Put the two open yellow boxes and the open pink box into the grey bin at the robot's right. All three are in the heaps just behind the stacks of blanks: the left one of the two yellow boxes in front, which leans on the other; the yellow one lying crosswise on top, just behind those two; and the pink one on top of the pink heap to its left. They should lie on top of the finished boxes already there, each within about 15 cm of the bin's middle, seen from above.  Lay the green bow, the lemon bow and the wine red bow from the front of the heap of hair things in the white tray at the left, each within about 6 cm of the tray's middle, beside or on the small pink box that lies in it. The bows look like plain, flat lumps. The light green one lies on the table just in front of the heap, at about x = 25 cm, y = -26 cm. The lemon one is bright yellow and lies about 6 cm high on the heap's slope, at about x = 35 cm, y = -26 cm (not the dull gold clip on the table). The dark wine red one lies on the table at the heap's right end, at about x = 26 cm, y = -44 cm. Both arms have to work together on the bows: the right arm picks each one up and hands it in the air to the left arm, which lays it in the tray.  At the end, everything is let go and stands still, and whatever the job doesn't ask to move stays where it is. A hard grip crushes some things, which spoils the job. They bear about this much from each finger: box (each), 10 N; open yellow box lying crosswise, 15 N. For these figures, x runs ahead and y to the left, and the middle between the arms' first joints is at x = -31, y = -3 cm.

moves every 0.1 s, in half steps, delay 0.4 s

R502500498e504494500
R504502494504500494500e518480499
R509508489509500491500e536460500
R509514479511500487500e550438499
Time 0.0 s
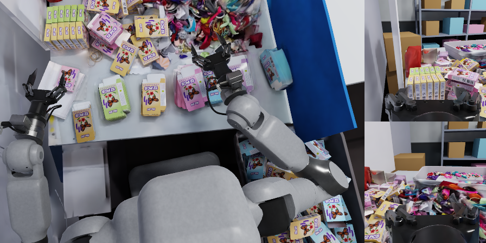C580 R520738364463526589592500538088e615748244 L396741337507528596600499493089e396749179

R512518469513498483500e560418502
R511522457515494481500e564398504
R514528445515492481500e562378506
R515532433513488483500e555364512
R517534423509486485500e545352519
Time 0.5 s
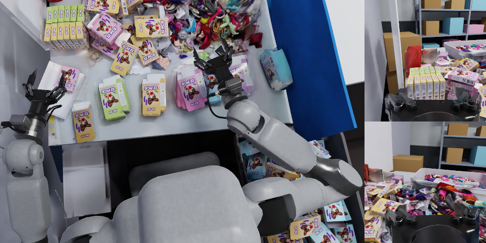C580 R522739361465522591592491537088e623738244 L396741337507528596600499493089e396749179

R524536417505486486500e528346526
R530534412501484488500e514344529
R536532412497484490500e498346532
R542524417494488494500e482356535
R541520421490490495500e469370540
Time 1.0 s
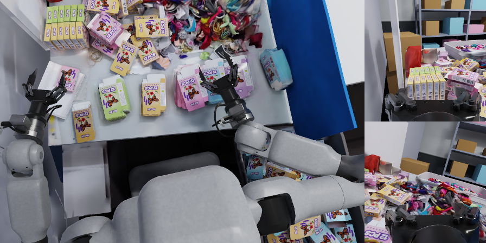C580 R526744348461515591587474542088e636709246 L396741337507528596600499493089e396749179

R541514429488490495500e461382537
R540508443488494495500e460400531
R535506454490496497500e462424528
R524502466492498499500e468446522
R517504481494500498500e481468513
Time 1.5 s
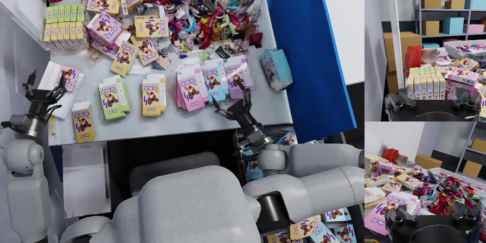C580 R536750325451520585579469553088e634669256 L396741337507528596600499493089e396749179

R505500492e492486503
hold
hold
hold
hold
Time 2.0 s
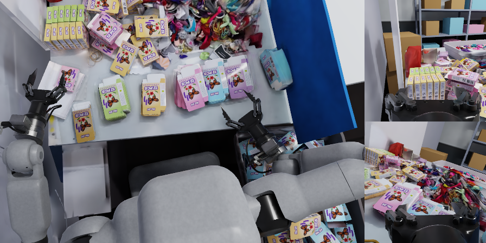C580 R543751316449527582577471557088e626653262 L396741337507528596600499493089e396749179

R513496481502492494500
R529494462505486486500
R535500462504480476500
R528502466504476472500
R514506477504474470500e463442489
R503510486504476470500e469452486
R490504499504478470500
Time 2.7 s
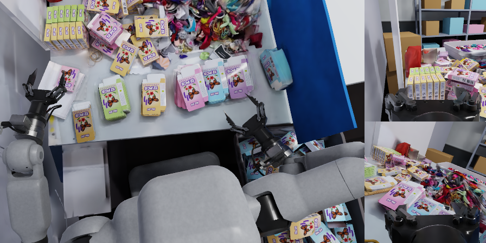C580 R546750311445529578570466562088e622646263 L396741337507528596600499493089e396749179

R478502505502476468500
R465498520500474470460
R460500531496474472460e424440501
R459500543494472472469e422446499
R462496556496472474488
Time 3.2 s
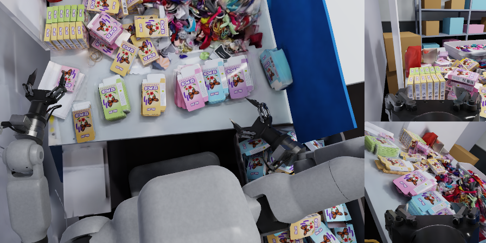C580 R547752307439543566543448574088e610631263 L396741337507528596600499493089e396749179

R472498564496470476500
R478502565492470475500
R483502571492470475500e467490508
R485502573491468477500e497504510
R487494581493470482500
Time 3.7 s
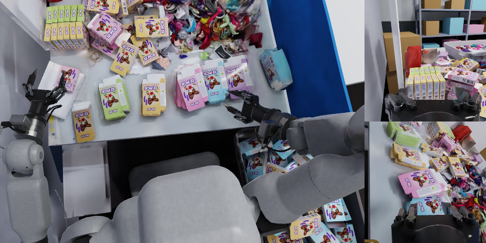C580 R539752315438560551514445582047e591617264 L396741337507528596600499493089e396749179

R489498581491470479500
R491502580490470477500e489524547
R493500582491470479500e509534549
R490496586491470483500
R490500584489470481500
